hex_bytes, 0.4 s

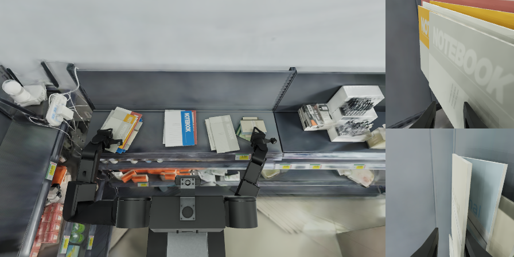R 407 1184 677, -1 26 97, 0 97 -26, 26. L -433 1128 620, 13 55 82, -11 83 -54, 29. Camera 1238, 2 87 50, 100 -3 0

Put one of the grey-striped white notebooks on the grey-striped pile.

800800800800800800BCE7FC7A77AF80A7FF803B29
